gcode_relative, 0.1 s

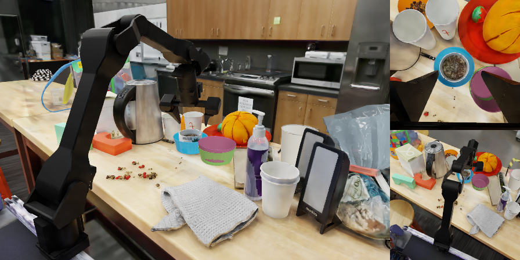R 489 59 106, 37 13 -92, 32 -95 -1, 86. Camera -166 -405 357, 78 54 -33, 57 -82 0

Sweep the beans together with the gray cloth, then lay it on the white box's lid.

G91 G1 X-16.2 Y-19.6 Z2.4 A-0.2 B0.4 C-6.2 S86.0
